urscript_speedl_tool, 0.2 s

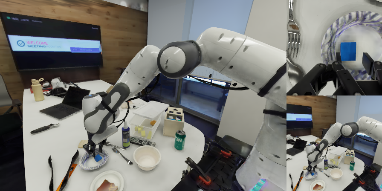R -246 555 565, 0 100 0, -59 0 -81, 42. Camera 609, 1 34 94, 100 -3 0

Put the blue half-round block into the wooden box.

speedl(in_tool([-0.005, 0.002, 0.030, 0.00, 0.00, 0.00]), a=5)
rq_move(135)
